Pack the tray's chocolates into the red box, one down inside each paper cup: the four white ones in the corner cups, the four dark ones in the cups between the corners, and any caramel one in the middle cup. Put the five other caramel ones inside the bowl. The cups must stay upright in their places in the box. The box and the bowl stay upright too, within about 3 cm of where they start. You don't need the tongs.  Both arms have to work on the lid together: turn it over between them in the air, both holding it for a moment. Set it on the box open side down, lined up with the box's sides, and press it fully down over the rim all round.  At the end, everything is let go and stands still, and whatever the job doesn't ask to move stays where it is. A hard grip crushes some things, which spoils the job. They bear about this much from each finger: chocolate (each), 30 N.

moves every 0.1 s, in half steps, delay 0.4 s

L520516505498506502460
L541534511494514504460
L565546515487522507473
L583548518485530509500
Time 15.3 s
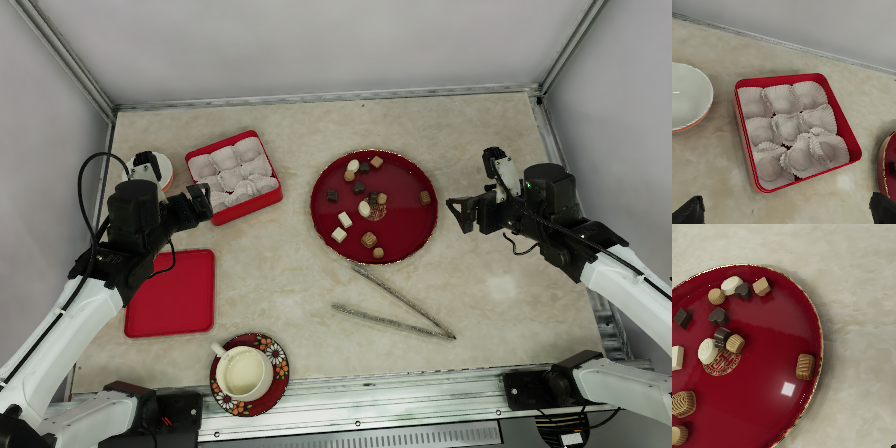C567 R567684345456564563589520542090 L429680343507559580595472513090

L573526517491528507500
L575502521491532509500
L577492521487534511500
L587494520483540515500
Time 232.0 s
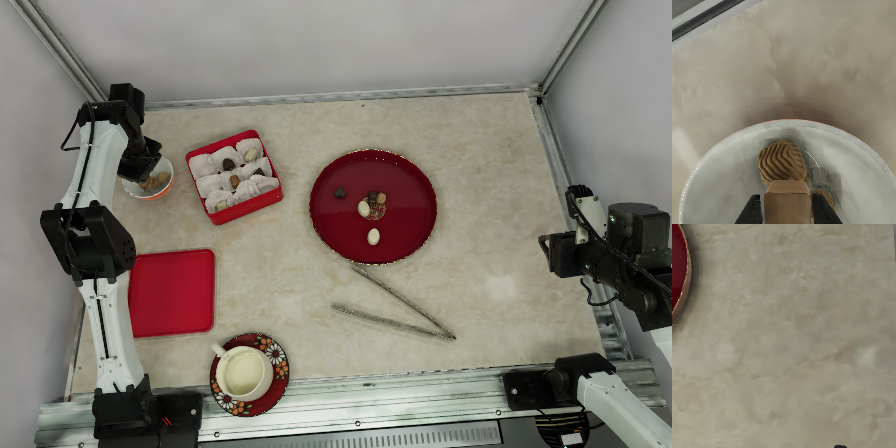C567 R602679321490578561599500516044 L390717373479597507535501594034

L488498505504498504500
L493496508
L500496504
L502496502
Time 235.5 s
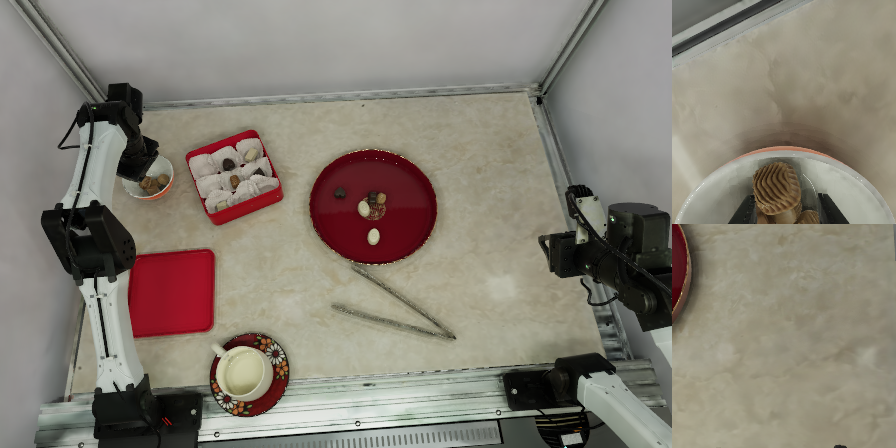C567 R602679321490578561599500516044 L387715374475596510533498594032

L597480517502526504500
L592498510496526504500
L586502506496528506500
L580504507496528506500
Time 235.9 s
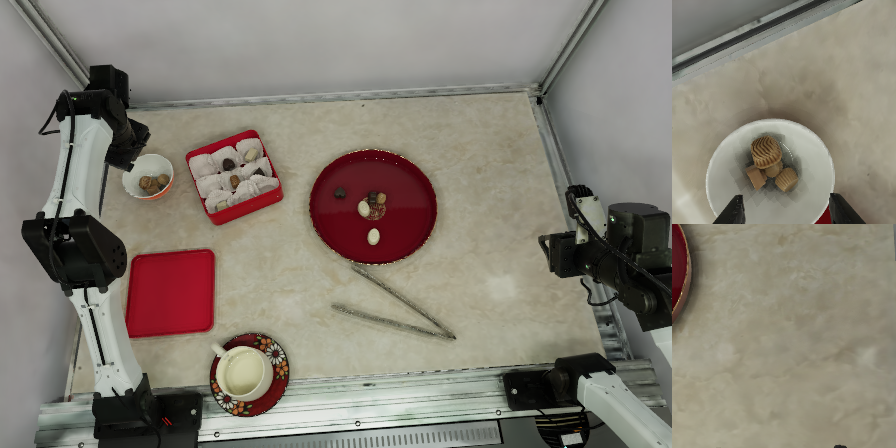C567 R602679321490578561599500516044 L392697376474594524536486592045

L578512507494530506500
L584512506496532506500
L590514506498534506500
L584524504495532508500
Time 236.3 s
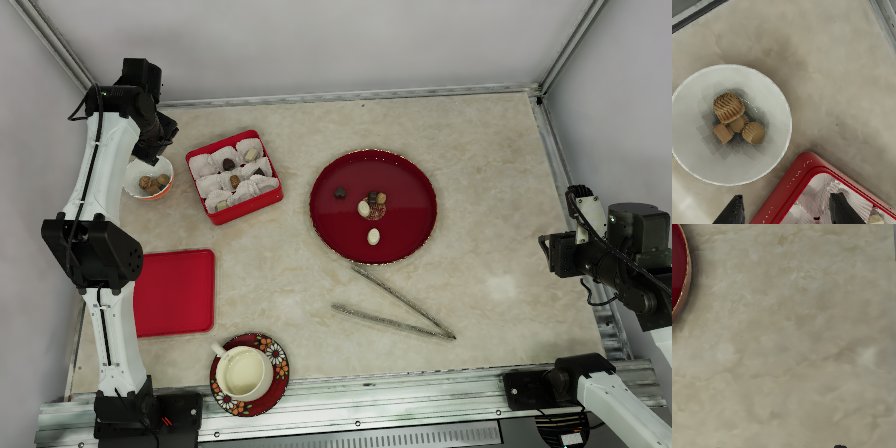C567 R602679321490578561599500516044 L407696378477593527548486587045

L588524502498534506500
L588520502502534506500
L584518500502534506500
L588508500506534506500
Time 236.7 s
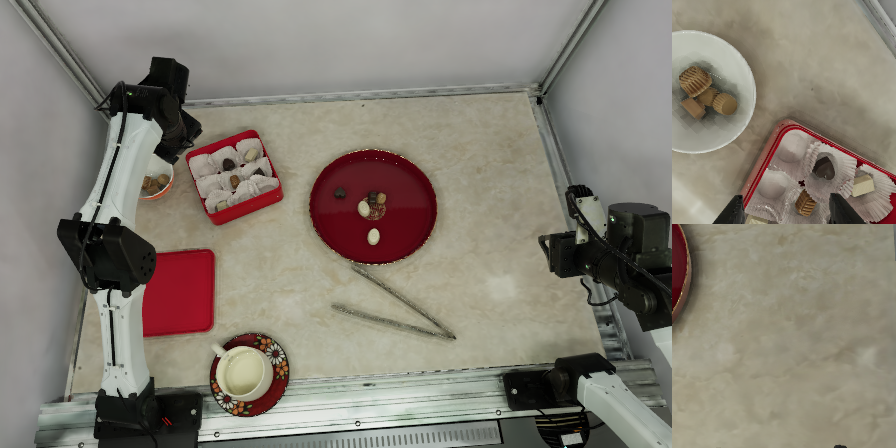C567 R602679321490578561599500516044 L420695378480593530561487578045

L590498502510536505500
L586498500510534505500
L588500496508534505500
L590500496508536505500
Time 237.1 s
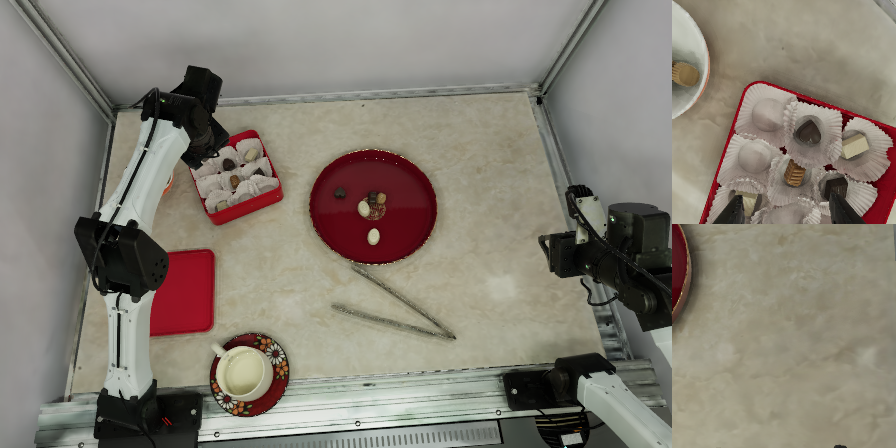C567 R602679321490578561599500516044 L434697377483593532573490568045

L585504494506534504500
L587506486504534506500
L587504484504534506500
L585502482502534504500
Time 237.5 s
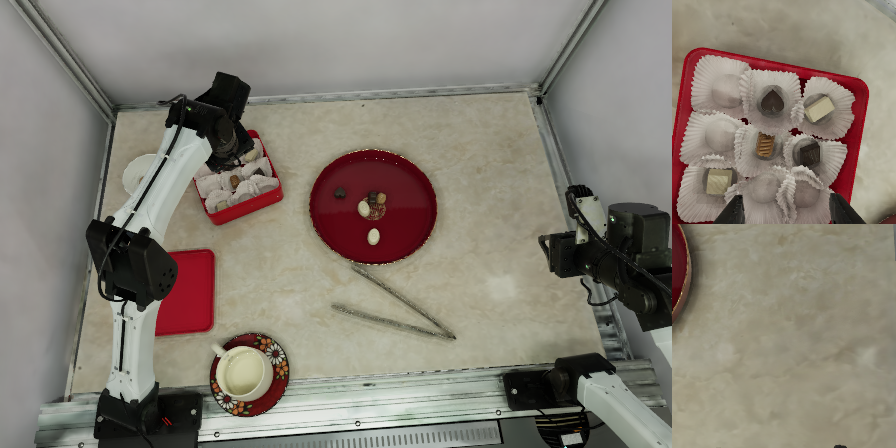C567 R602679321490578561599500516044 L447696375488592538583488555045

L588506480502536506500
L588508478500536506500
L584510480500534506500
L588518476498534506500
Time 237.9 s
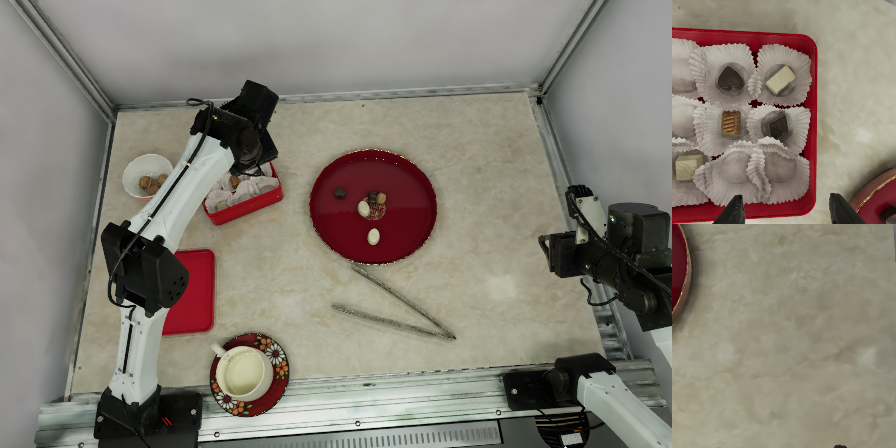C567 R602679321490578561599500516044 L460696372492591540591490541045

L586536470495534508500
L580552467491534511500
L581566463489534513500
L583572462487534513500
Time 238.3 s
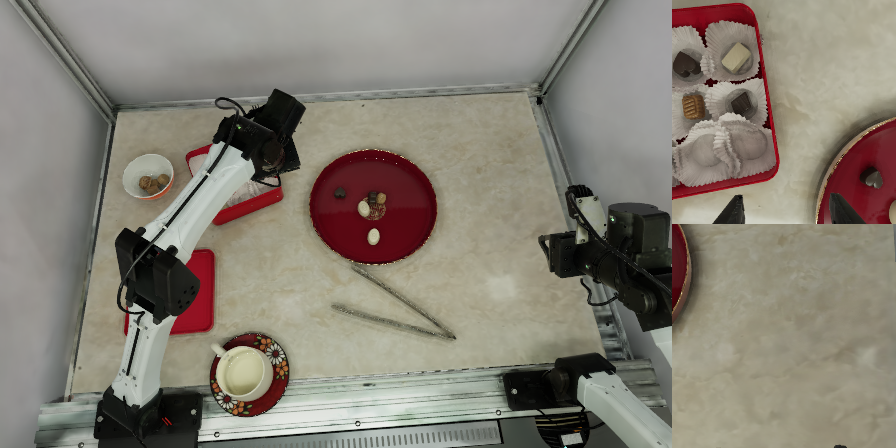C567 R602679321490578561599500516044 L473693368498590543596490526045

L579574463487532513500
L579568457489532511500
L579562453489532511500
L575558453491532511500
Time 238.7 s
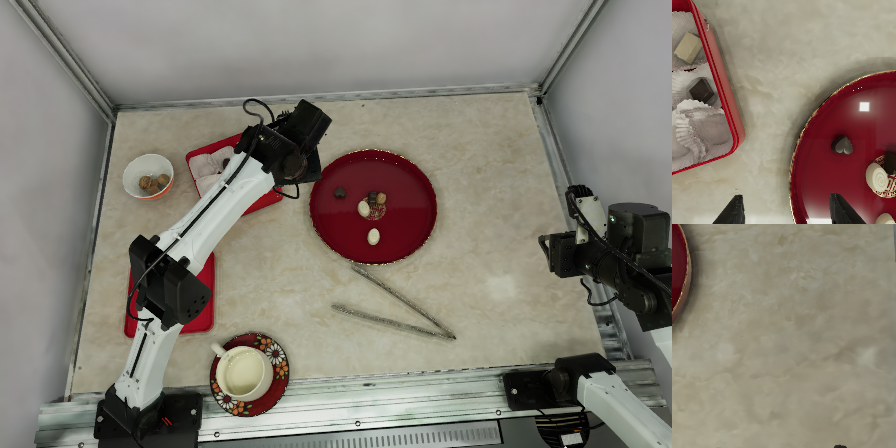C567 R602679321490578561599500516044 L485694362502591542599493511045

L578558449491532511500
L578560447491532511500
L572558449493528510500
L572562447493528508500
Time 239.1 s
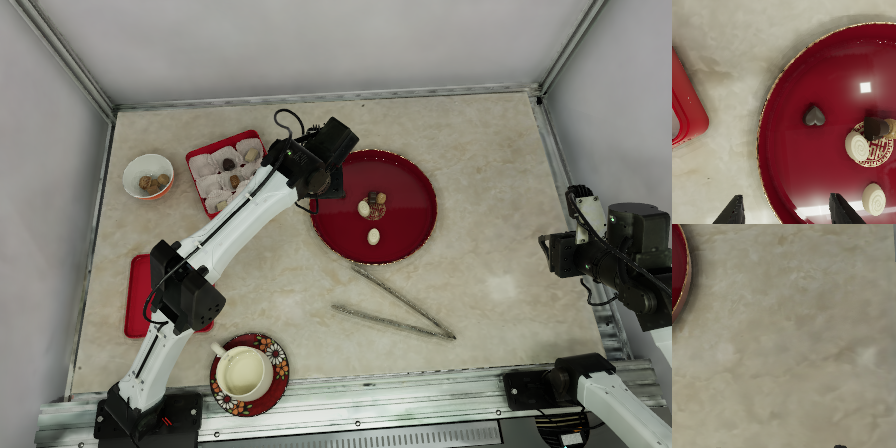C567 R602679321490578561599500516044 L496696355506591540600495497045

L570568447493526508500
L566572450495524508500
L550570465495520508500
L540580473495516510500
